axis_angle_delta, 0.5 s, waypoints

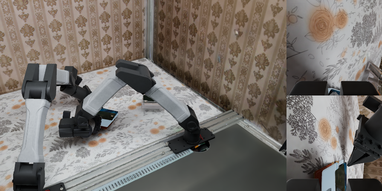R 284 -21 17, 84 -35 -42, 32 -33 89, 10. L 372 -55 22, -2 -73 -68, 0 -68 73, 0. Camera -630 252 762, 74 -39 -55, -47 -88 0

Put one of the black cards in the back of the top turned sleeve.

right position: 0.6 -1.4 0.1; rotation: -0.01 0.80 -0.61 2.0; gripper: 1.0
left position: -0.1 0.4 -0.3; rotation: 0.96 -0.25 0.11 1.1
